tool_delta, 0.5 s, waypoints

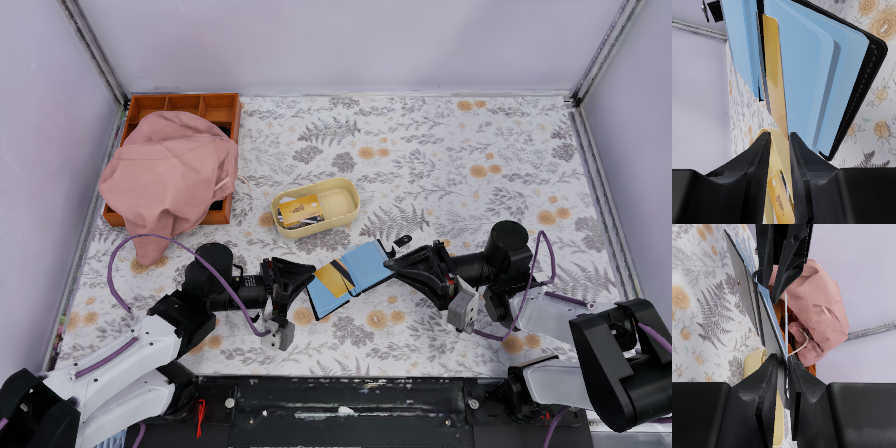R 83 790 361, -98 1 -18, -8 -92 39, 8. L -61 825 368, 95 27 17, -16 86 -48, 15. Camera 964, -1 87 50, 100 2 0

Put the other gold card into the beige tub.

R502499502500501501492 L504494501501502503501
